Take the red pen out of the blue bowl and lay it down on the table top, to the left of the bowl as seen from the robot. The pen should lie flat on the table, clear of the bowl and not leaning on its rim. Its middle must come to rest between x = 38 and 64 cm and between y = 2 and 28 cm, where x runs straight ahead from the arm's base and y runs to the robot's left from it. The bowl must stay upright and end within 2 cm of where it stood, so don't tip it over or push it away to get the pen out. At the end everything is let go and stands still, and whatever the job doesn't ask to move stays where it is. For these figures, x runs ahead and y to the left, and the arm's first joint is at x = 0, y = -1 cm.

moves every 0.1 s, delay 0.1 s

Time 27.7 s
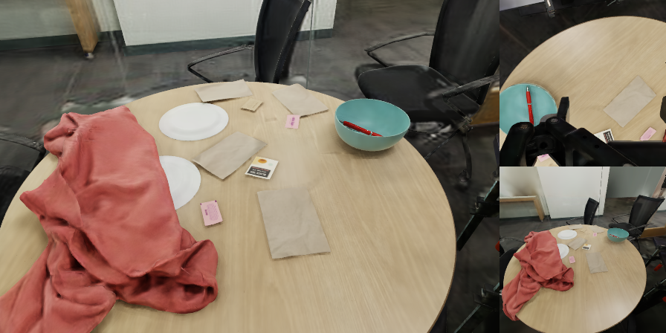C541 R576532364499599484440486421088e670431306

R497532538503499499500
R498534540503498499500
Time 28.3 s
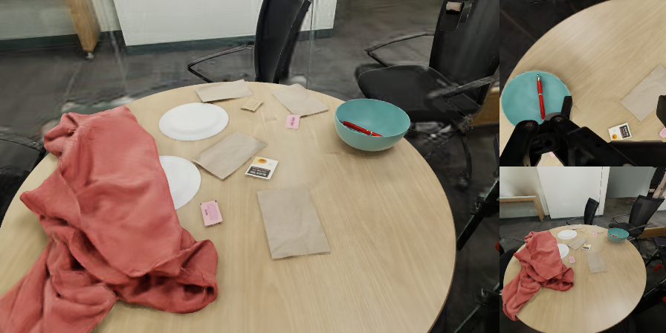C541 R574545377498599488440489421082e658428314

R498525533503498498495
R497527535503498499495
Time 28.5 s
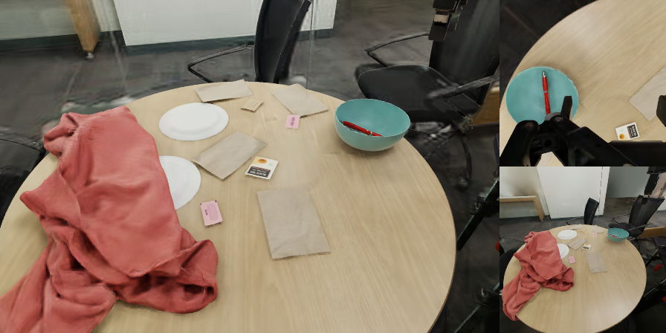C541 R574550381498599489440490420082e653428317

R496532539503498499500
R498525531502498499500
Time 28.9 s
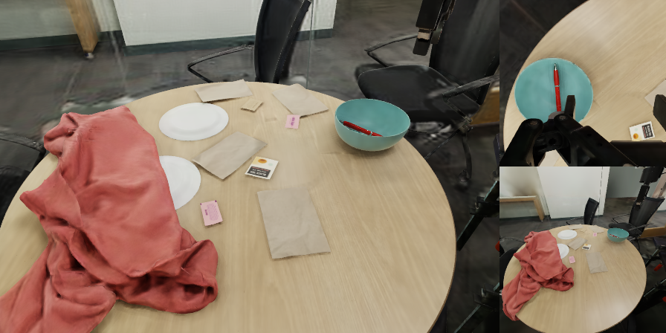C541 R573558389499600492441493419078e645428322

R493535534
R495528527
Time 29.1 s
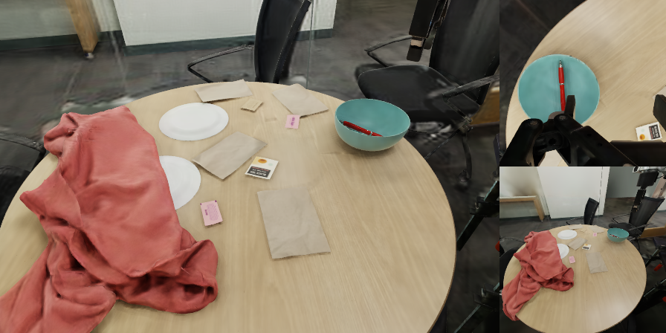C541 R573562393500600493441494419078e640429325

R495531527501499500492
R494533528502499500492
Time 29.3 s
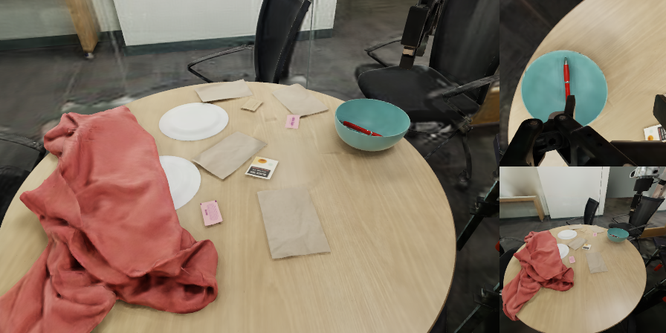C541 R572567396500600494441495419076e635430328

R494537531502499501495
R495529525
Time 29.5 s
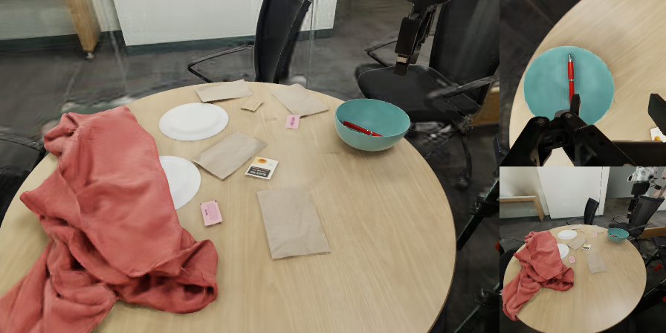C541 R572571399500600495442496419069e631432331

R496533525501499500496
R495535525502499500500
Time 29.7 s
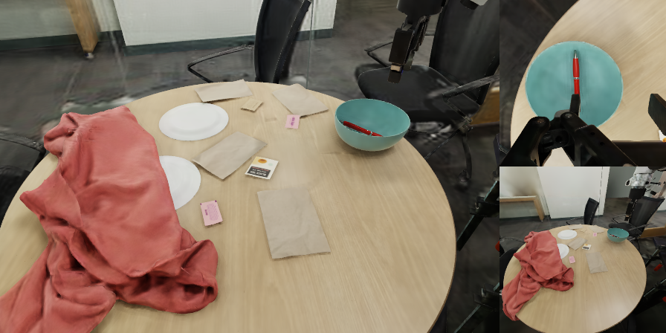C541 R571576402500600496442497419069e626434334

R494537526
R495532522
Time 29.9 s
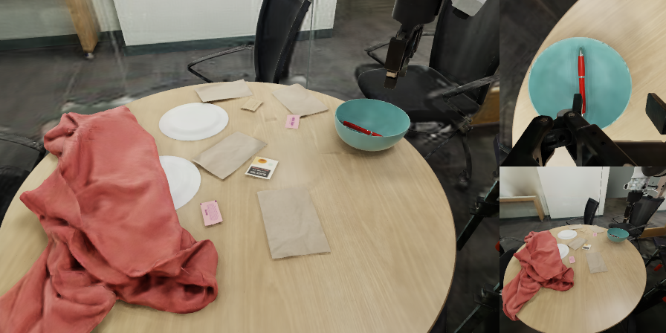C541 R571580405500600497442498419065e622436337

R495530518501499500496
R494526516502499501500
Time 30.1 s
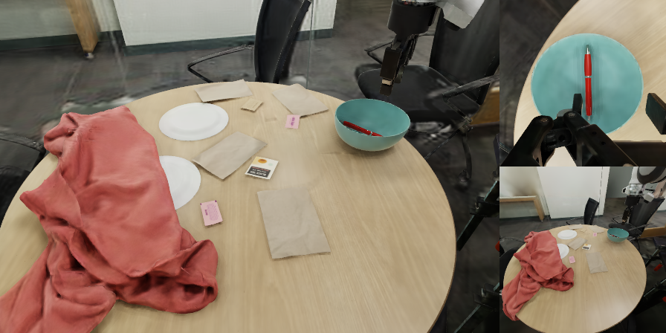C541 R571585407501600498442499419065e618438340

R494523513
R494520511
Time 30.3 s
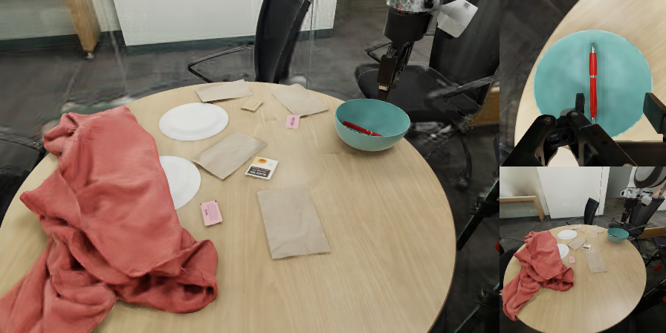C541 R571589409501600499442500418061e616440342

R495517510
R495512508501499501500
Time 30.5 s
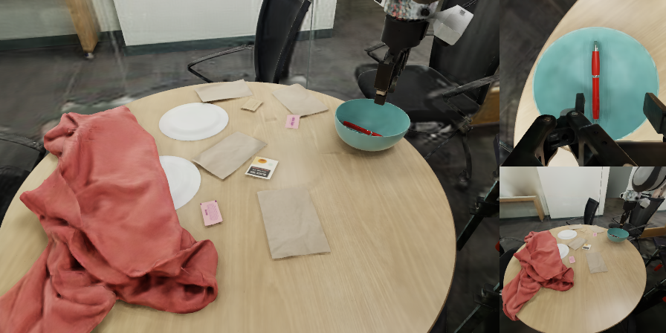C541 R571592410501600500442500418061e614442343

R496510508
R496509506
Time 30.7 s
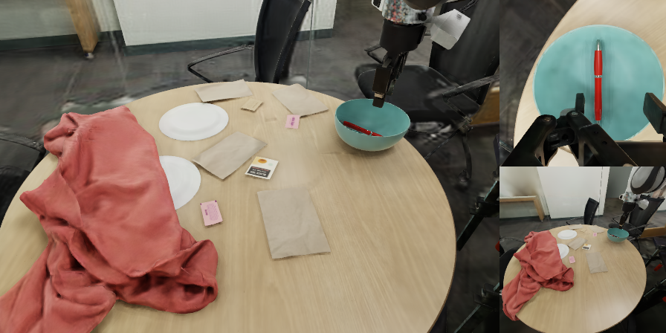C541 R570594411501600500443501418061e612443344

R496510506
R496511506
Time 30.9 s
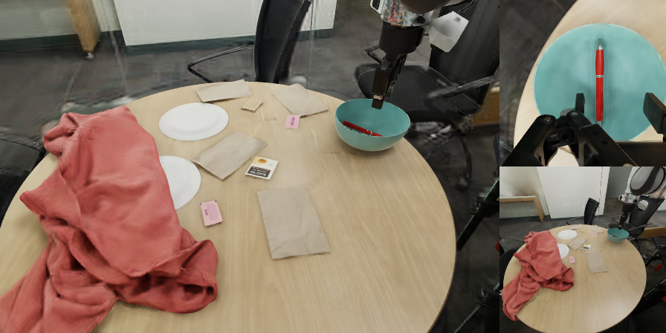C541 R570595411501600501443501418061e611444345

R497510506
R497507505
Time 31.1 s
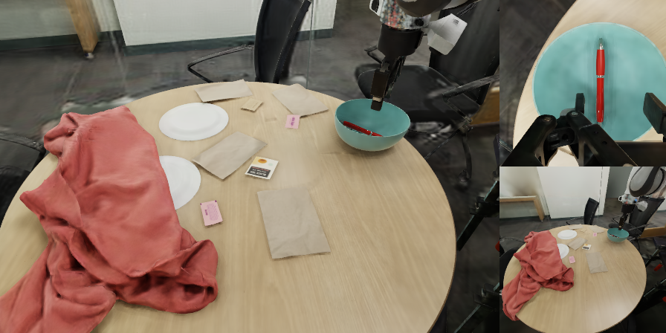C541 R570596412501600501443501418061e611445346

R497504504
R496502504
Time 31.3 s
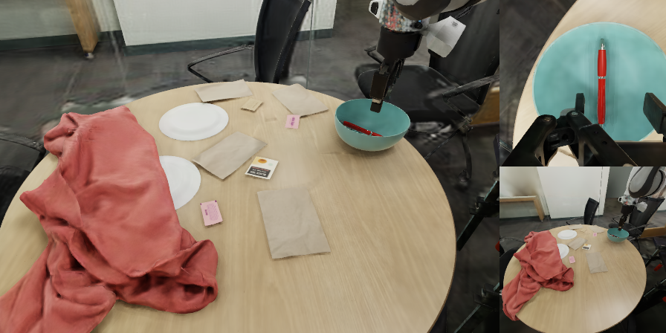C541 R570597412501600501443501418061e610445346

R496501503
R497501503
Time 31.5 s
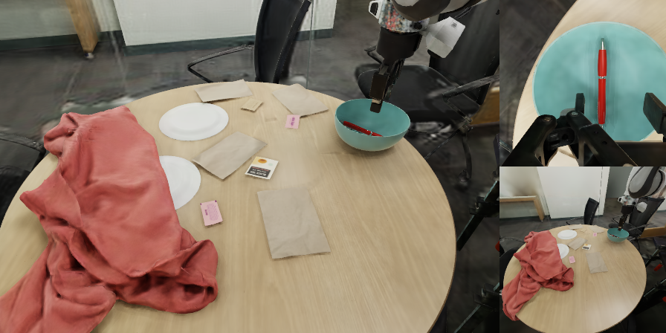C541 R570597412501600501443501418061e610446346

R498501503
R499501502
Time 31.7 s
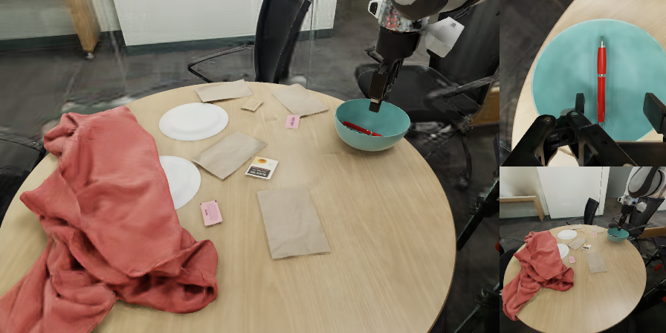C541 R570597412500600500443501418061e610446347

hold
hold
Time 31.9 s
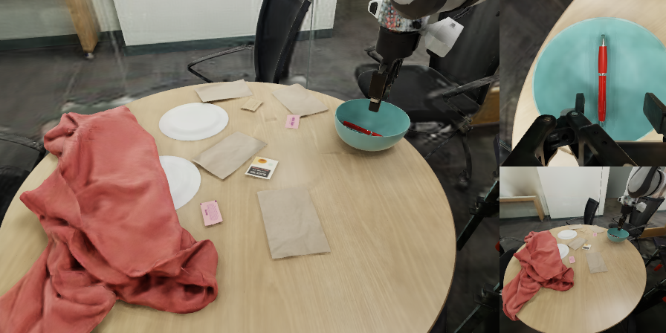C541 R570597413500600500443500418061e610446347

hold
hold
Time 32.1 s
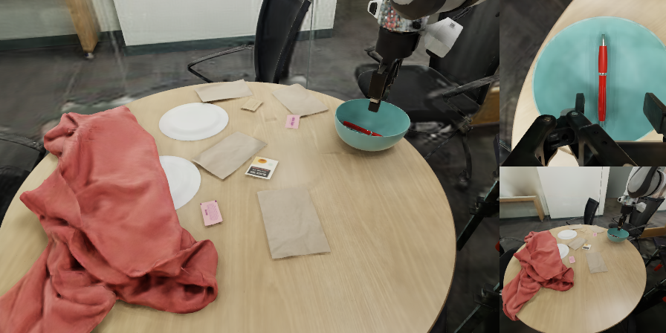C541 R569597413500600500443500418061e610446347

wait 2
R499508502500500500492
R497517504500499501492
R496530505501499501488
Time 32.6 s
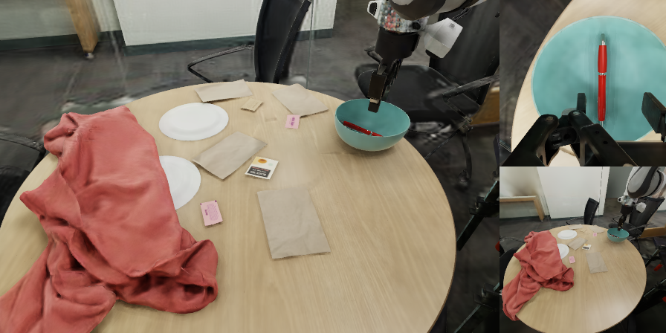C541 R569598413500600500443500418056e610446348

R496537506501499501494
R497537505501499501495
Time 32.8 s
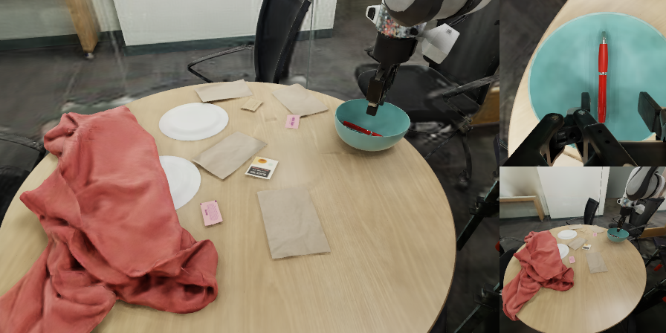C541 R569601413499600501444500417049e608448350

R498534505500499501493
R498528504500499501493
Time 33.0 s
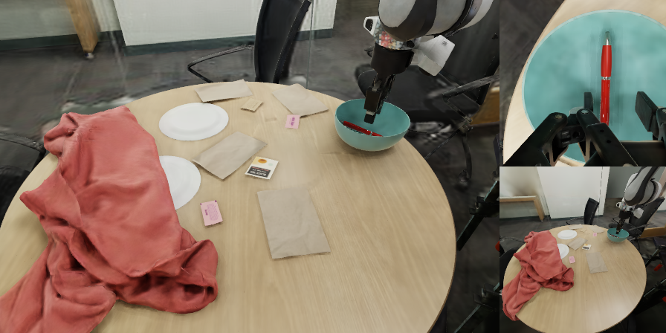C541 R568607413498600501444500417045e606452353

R498522504500499501495
R498517503
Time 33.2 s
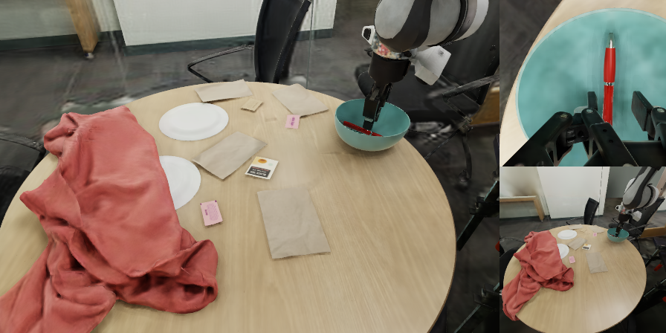C541 R569611414498600501444500417040e605455355

R498511502
R498509502501500500493
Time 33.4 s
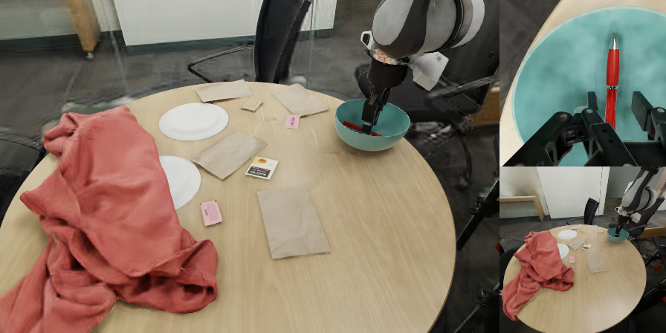C541 R568614414498600501444500417039e604457357

R498508502501500500493
R498509501
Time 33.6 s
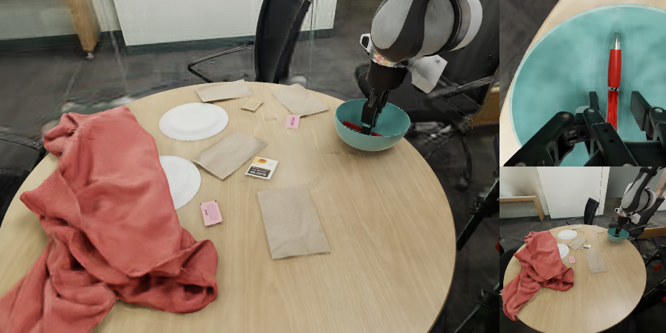C541 R568615414498600502444500417035e604458357

R499509500
R499509500
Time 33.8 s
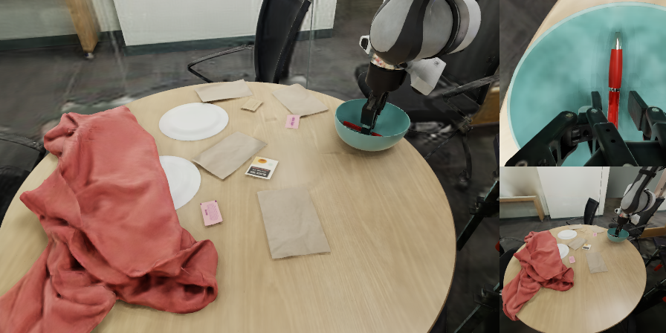C541 R568616414498600502444500417032e603458358

R499508501
R499505501
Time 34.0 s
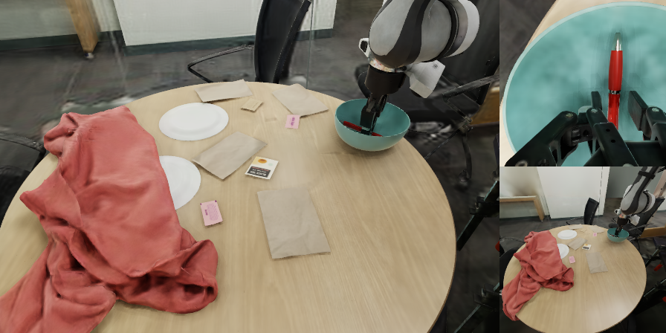C541 R568618414498600502444500417032e603459358

R499503501
hold
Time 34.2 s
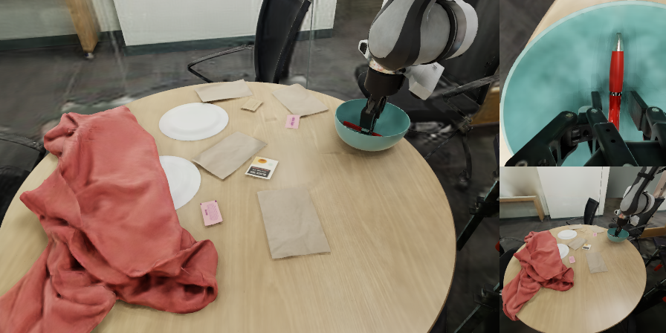C541 R568618414498600502444500417032e602460359

hold
hold
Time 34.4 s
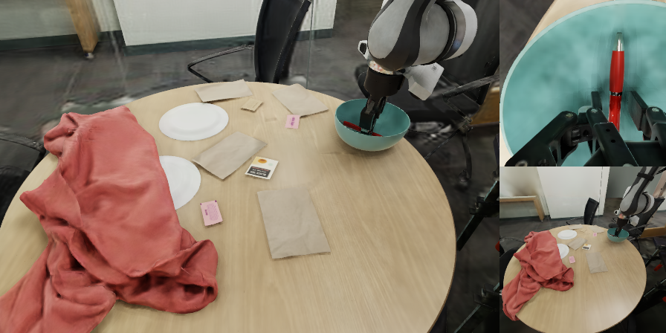C541 R568619414498600502444500417032e602460359

R500500500500500500468
R500500500500500500468
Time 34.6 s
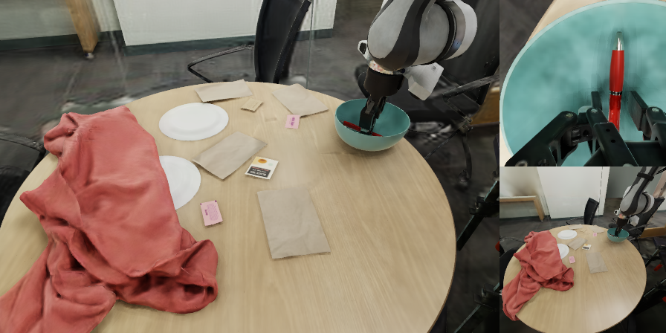C541 R568619414498600502444500417031e602460359

R501500500500500500472
R501500500500500500481
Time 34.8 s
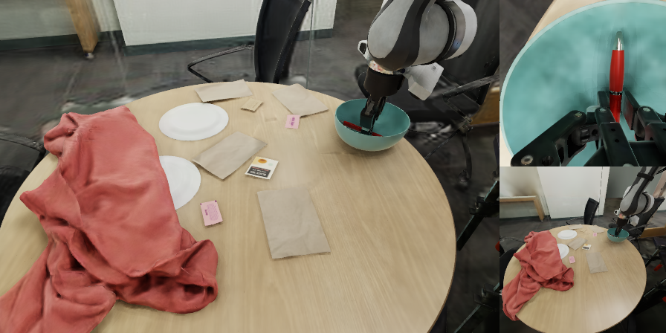C541 R568619414498600502444500417016e602460359

R501500500500500500489
R501500500500500500489
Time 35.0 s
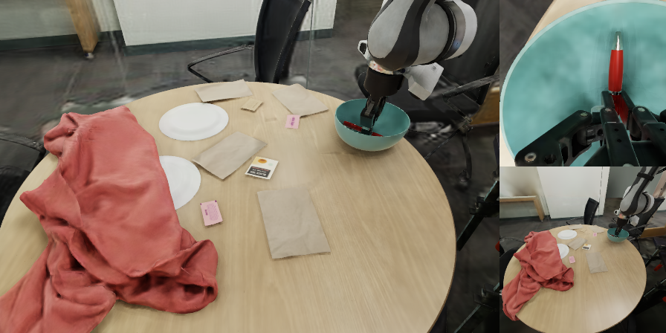C541 R568618415497600502444500417012e602460359

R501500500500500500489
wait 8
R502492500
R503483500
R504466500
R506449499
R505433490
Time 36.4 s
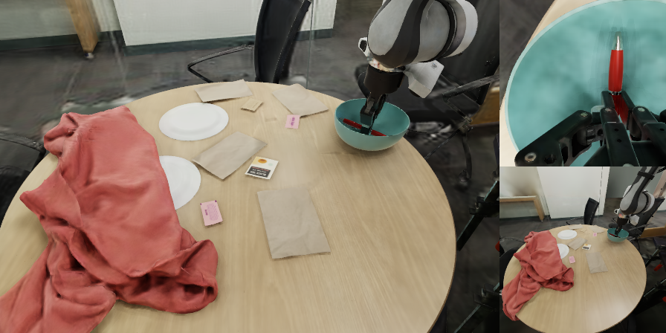C541 R567616416497600503444500417012e603459358

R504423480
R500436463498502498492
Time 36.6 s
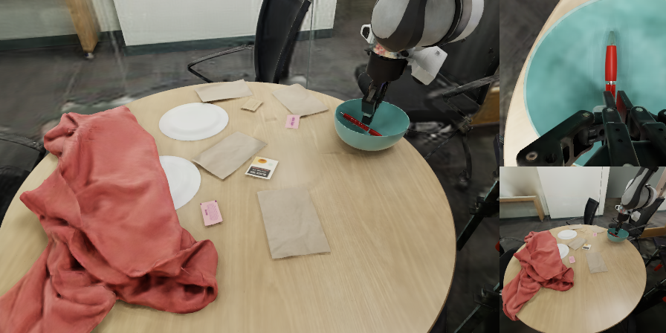C541 R567609417496600503444500417005e606454355

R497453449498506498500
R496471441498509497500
